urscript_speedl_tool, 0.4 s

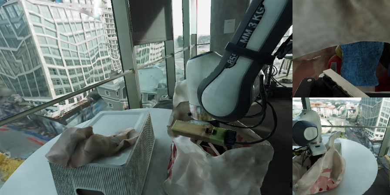R 166 392 409, 8 100 -3, -76 8 65, 81. Camera 470, -4 34 94, 99 11 0

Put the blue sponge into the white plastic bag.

speedl(in_tool([0.000, 0.000, 0.000, 0.00, 0.00, 0.00]), a=5)
rq_move(20)
